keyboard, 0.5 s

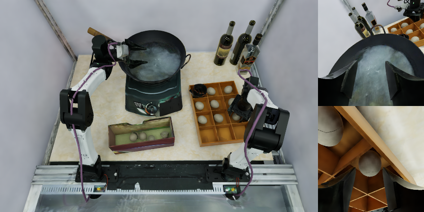R 367 926 433, 12 98 15, 81 -1 -58, 53. L -94 673 639, 100 -2 6, 6 47 -88, 58. Camera 959, -3 88 48, 100 4 0

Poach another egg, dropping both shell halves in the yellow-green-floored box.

R> w1 q1 x1
